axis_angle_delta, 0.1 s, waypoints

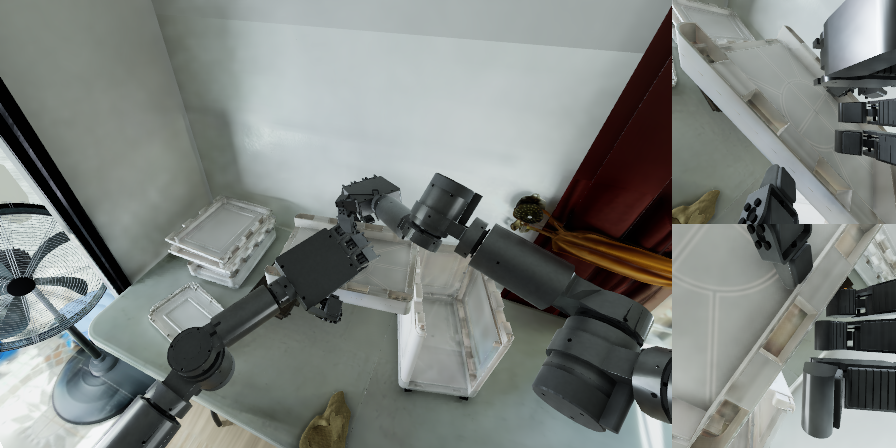R 636 -52 412, -9 7 -99, -97 23 11, 21, tips -62 -73 131, -64 -104 128, -33 -103 110, -6 -90 64. L 457 -11 436, 31 -6 -95, 84 -46 31, 59, tips -58 78 133, -67 141 126, -46 170 130, -11 105 32. Base. Head 0 41. Camera 54 0 931, 76 0 -65, 0 -100 0

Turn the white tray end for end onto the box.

right position: 0.0 -0.1 0.1; rotation: -0.23 0.12 -0.96 0.8; gripper: 0.0; thumb: 0.0 -0.1 0.0; index: -0.1 -0.1 0.1; middle: 0.0 -0.1 0.1; ring: 0.0 0.0 0.0
left position: -0.1 0.2 2.5; rotation: 0.64 -0.77 -0.01 0.6; gripper: 6.2; thumb: 0.0 0.0 0.0; index: 0.0 -0.1 0.0; middle: 0.0 -0.1 0.0; ring: 0.0 0.0 0.0
base: 0.0 0.0 0.0
